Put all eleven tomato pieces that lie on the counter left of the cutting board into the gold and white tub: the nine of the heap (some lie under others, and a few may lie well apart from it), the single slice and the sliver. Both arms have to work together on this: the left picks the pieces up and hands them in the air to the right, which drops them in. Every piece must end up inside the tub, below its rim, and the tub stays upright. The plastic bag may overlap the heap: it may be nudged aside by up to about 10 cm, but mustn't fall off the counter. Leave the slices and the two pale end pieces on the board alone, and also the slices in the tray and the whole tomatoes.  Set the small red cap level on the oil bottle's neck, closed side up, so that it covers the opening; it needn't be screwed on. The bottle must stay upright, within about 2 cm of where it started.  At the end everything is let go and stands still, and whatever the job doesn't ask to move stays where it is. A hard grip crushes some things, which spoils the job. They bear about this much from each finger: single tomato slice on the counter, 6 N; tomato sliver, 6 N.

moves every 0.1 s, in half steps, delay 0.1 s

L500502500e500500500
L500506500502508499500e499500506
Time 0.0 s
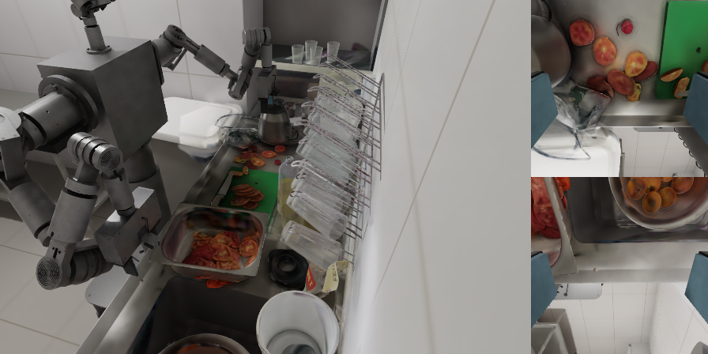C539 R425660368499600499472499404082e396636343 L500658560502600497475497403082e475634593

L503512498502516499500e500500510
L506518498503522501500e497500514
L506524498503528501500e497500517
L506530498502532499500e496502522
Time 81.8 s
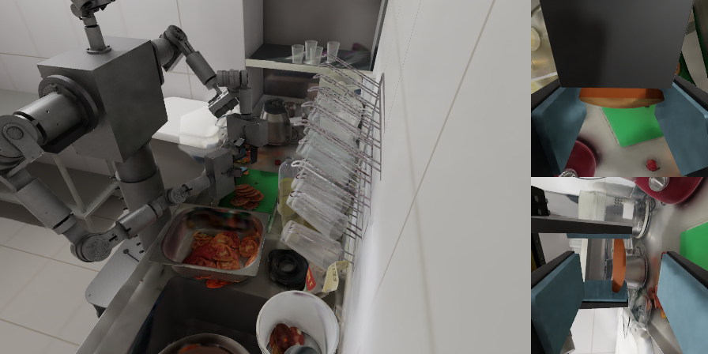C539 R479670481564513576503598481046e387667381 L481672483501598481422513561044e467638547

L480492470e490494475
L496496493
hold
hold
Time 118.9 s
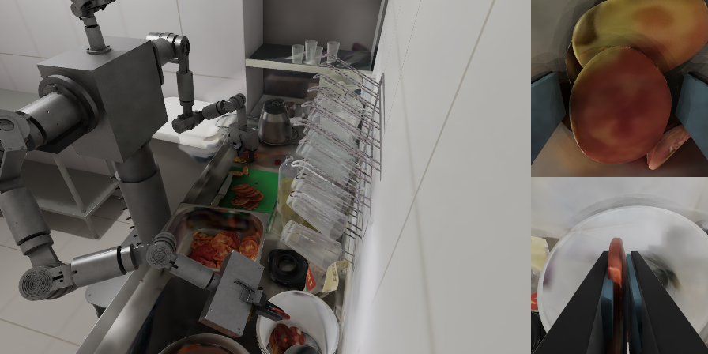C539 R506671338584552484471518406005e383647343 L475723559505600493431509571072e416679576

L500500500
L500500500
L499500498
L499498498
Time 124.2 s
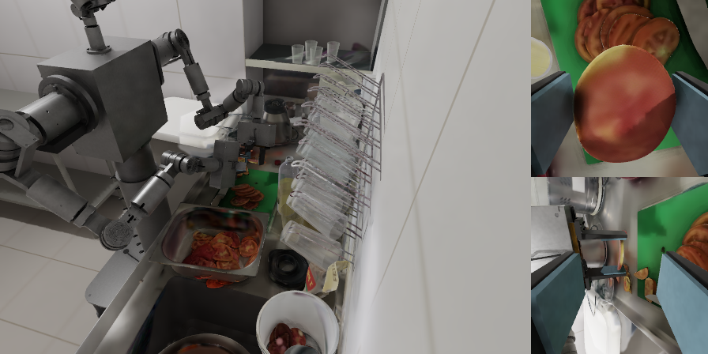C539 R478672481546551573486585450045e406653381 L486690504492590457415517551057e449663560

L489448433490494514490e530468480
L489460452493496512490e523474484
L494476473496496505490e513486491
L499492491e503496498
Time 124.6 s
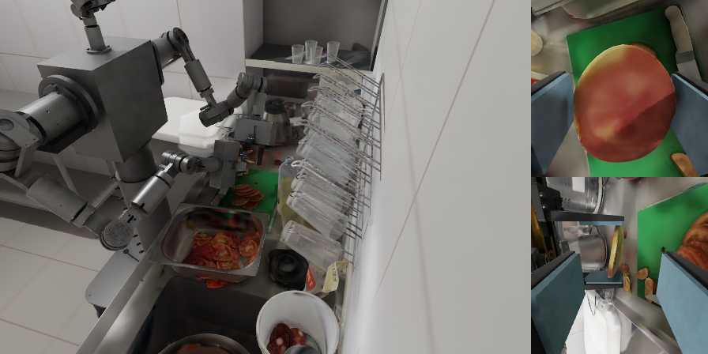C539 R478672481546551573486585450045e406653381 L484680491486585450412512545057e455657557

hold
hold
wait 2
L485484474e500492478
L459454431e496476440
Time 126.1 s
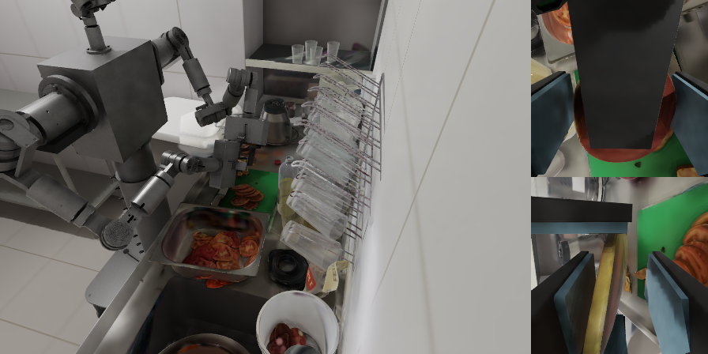C539 R478672481546551573486585450021e406653381 L476671477485584449412512545057e454653546

R500502500498500501489
R500500500500498500492
R500500500499498498492
R500500500499500498493
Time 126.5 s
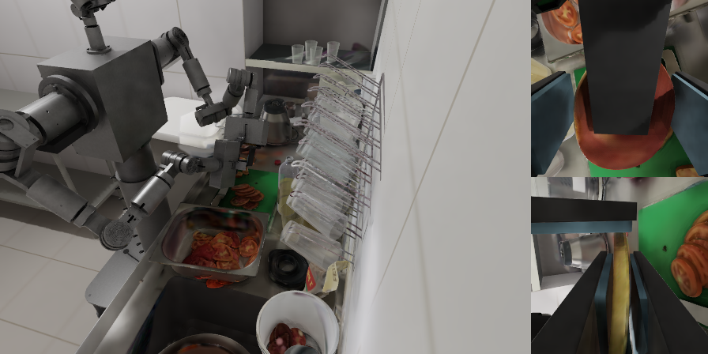C539 R478672481545550573484586451008e406653381 L477671477485584449412512545057e454653546

hold
hold
hold
hold
L500500500500500500516
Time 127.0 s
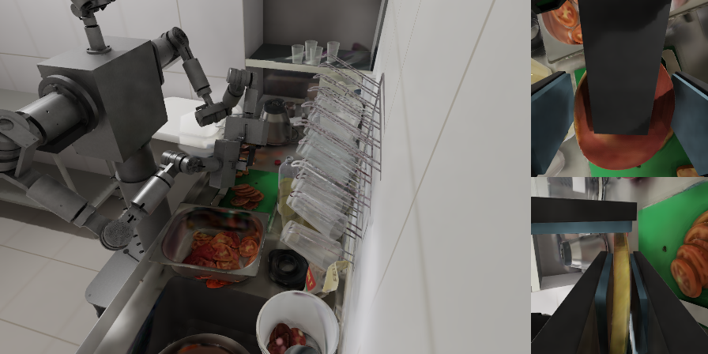C539 R478672481546551573484586451008e406653381 L477671477485584448412512545057e454653546

L500498500500500500516
L502488506500500500507e528490527
L503478515e537484537
L508468523
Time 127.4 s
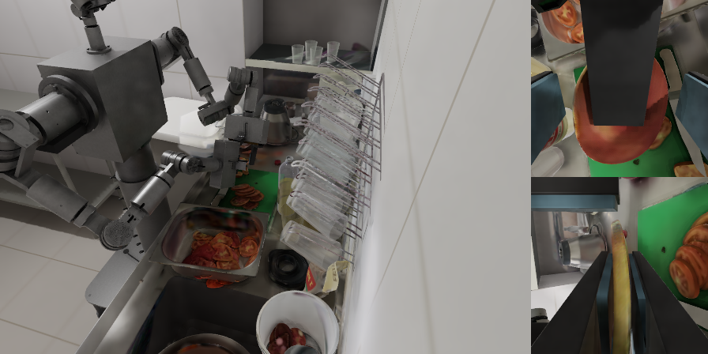C539 R478672481546551573486585450007e406653381 L477669479485585449412512545072e457651549

L508460523
L506476513e524482518
L502494503e517490518
hold
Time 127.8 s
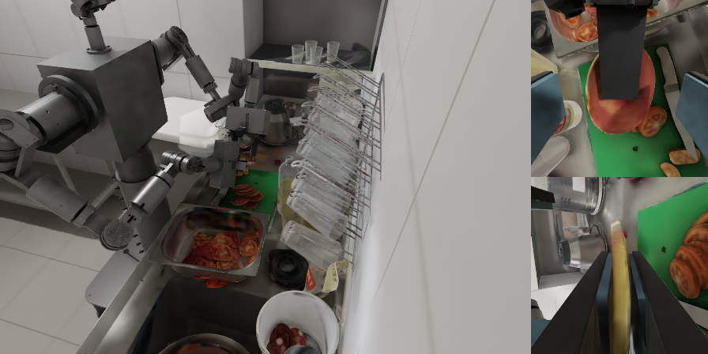C539 R478672481546551573486585450007e406653381 L478664482485585449412512545072e462648552

hold
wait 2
R518502459494504494494e495500482
R562500345477516480494e474502436
R594492214452530465494e448502390
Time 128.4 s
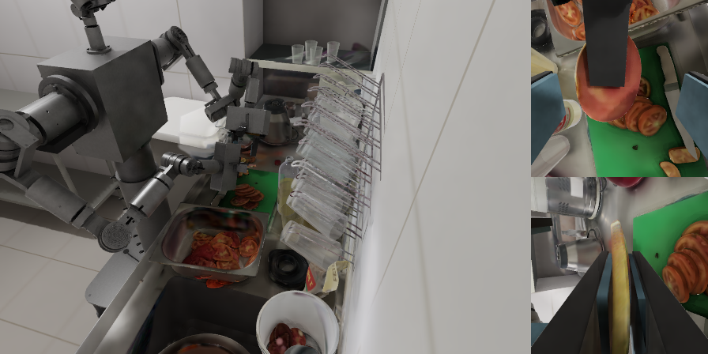C539 R480672477547552572486584448007e406653379 L478664483485585449412512545072e462648553

R584472125436538459494e425492367
R539478271464524479494e449494421
R510466276460524484494e449488431
R494440205441530480494e429480413
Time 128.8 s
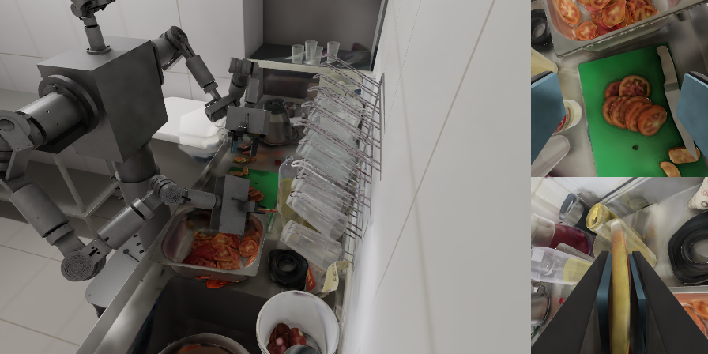C539 R496668410574557534490560421007e393652356 L478664483485585449412512545072e462648553

R484446279459524486494e443482437
R490478417485510496494e476492475
R497498485
hold
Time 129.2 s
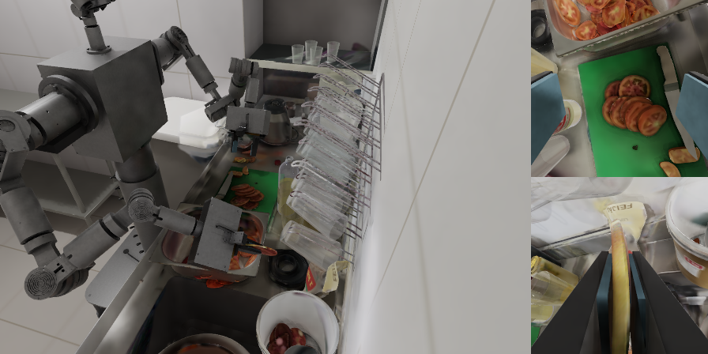C539 R494660374582557510482541410007e383650345 L478664483485585449412512545072e462648553

hold
hold
R516502431485508496494e491482480
R535498295457522493494e476448444
R524490264451526495494e474442440
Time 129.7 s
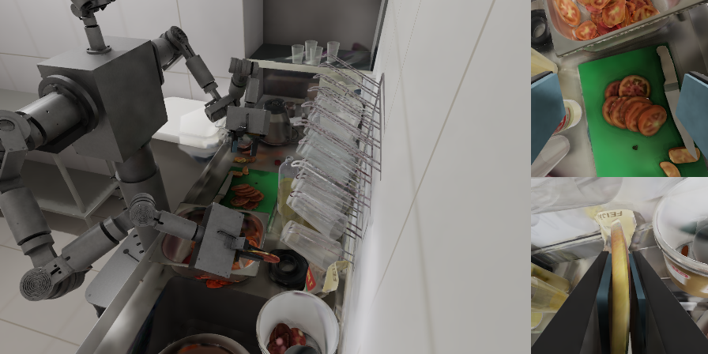C539 R496660362583555501479532408007e382648343 L478664483485585449412512545072e462648553

R504490384476514497494e487472473
R498500479
hold
hold
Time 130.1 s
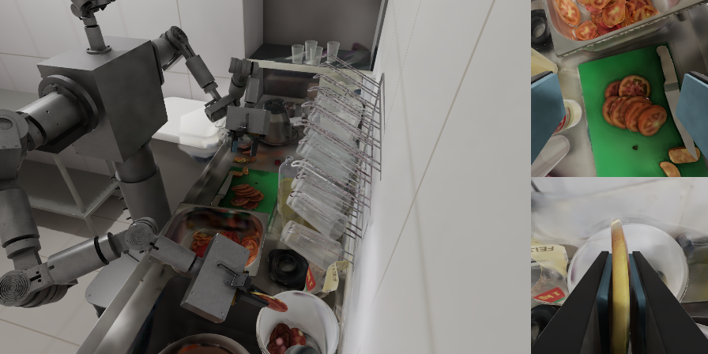C539 R498659339584552484471517406007e379641336 L478664483485585449412512545072e462649553

hold
L504508507502494503500e497504502
L515532529507478510500e485522510
L521564560514456517500e467546522
L523594591520438523500e449564532
L514614621526424528500e433574540
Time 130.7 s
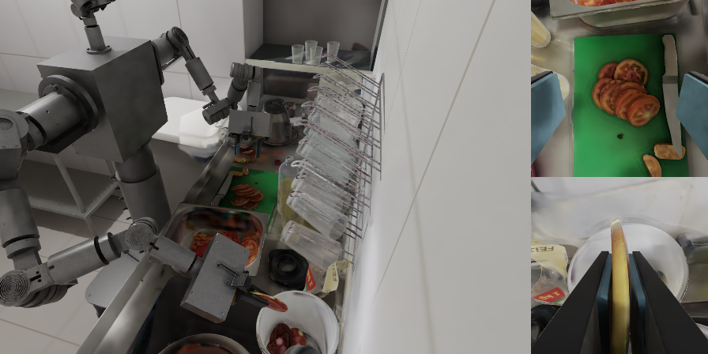C539 R498659339584552484471517406007e379641336 L482673492490587452403501522072e457655557

L499624648531414532500e422574545
L478624664536412531500e413570549
L455616673537412530500e408560550
L439598667537418526500e412550548
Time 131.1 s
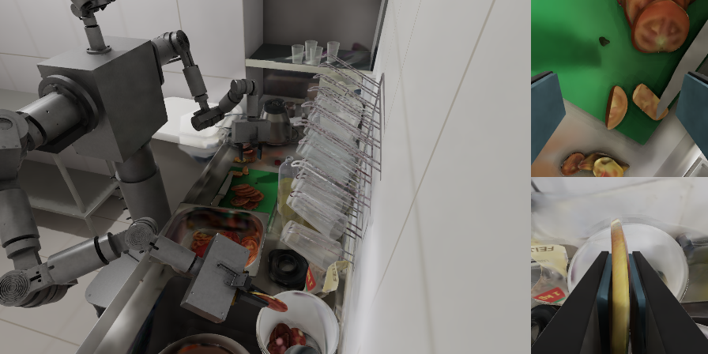C539 R498659339584552484471517406007e379641336 L481699525495596471413481455072e441669566

L434574649536430521500e421536541
L442548614527446515500e441524530
L463526566516470509500e463512517
L484510523507490503500e487504506
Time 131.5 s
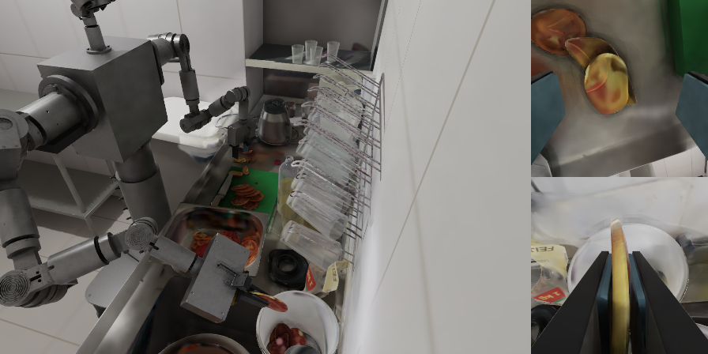C539 R498659339584552484471517406007e379641336 L469714554490599490447486416072e426677574

L497502502
hold
hold
hold
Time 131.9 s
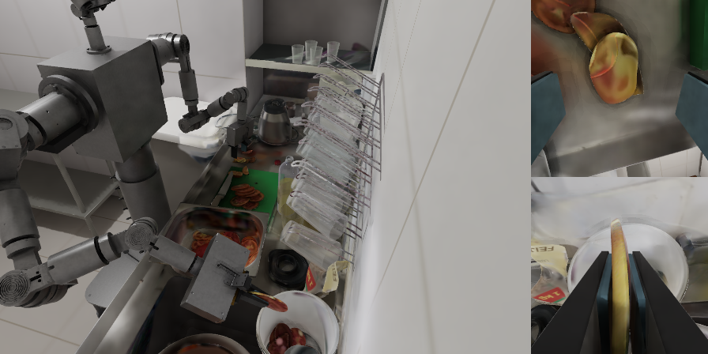C539 R498659339584552484471517406007e379641336 L467714556490599492449488415072e424677575

R506510498 L499506503499500498479
R512518497 L499512503499498498479
R511520498 L498514501501498497492
R509518499 L498512501499498496500
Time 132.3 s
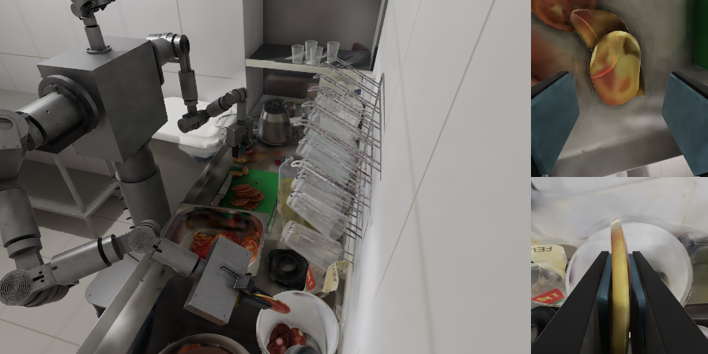C539 R500661339584552484471518406007e380642337 L467716556491599492450488414053e423678575

R509516499 L498512501
R509516499 L498512501
R506514498 L497510499501500497500
R506512498499500503494 L498508501
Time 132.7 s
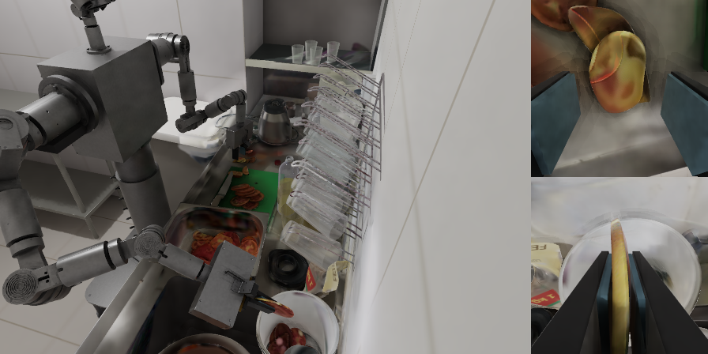C539 R502664338584552484471518406007e381643338 L467718556493599491451489414052e421678577

R507512500 L498508501
R507510500 L500506500499498498500
R504508499 L500504500
R503506498 L499504498
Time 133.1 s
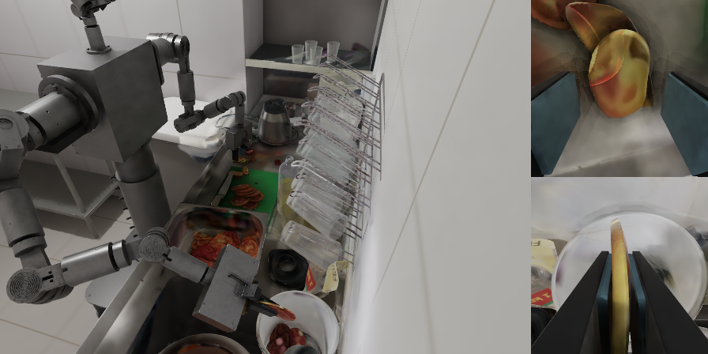C539 R503667338583553484471517406007e382643339 L467720556494599491451489414052e419679577

R504508499 L500506500
R504508499 L500506500
R503506501 L500504500
R502506499 L500504500
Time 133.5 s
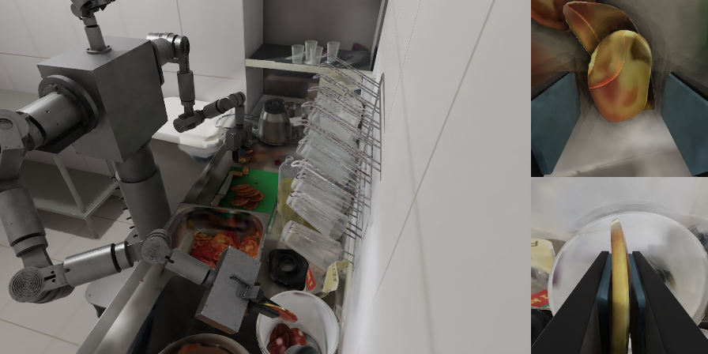C539 R504668338583553484471517406007e382644339 L467721556494599491451489413052e418679577

R503504501
R503504501 L498502501
R502504499 L500504500
R502504499
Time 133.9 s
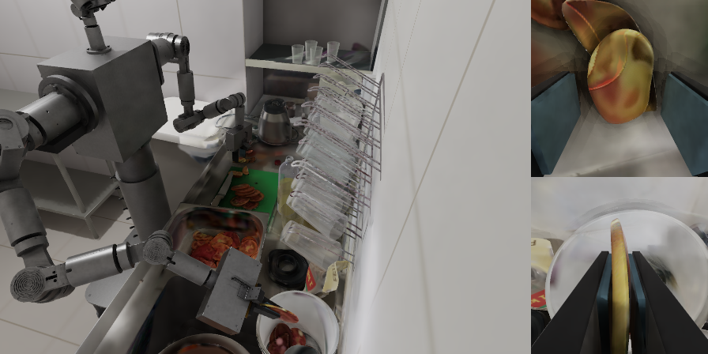C539 R505669338583553484471517406007e383644340 L467721556494599491451489413052e418679578

R503504501 L499502498
R503504501 L499502498
R503504501 L500504500
R502504499
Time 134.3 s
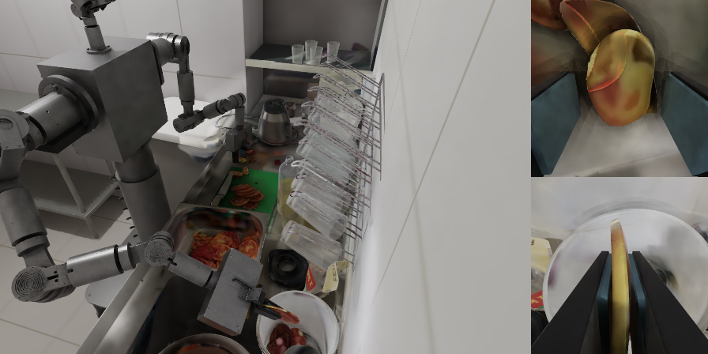C539 R505670338583553484471517406007e383644340 L467722556494599491451489413052e418679578

R502506499 L498502501
R503506501 L500502500
R503504501 L500504500
hold
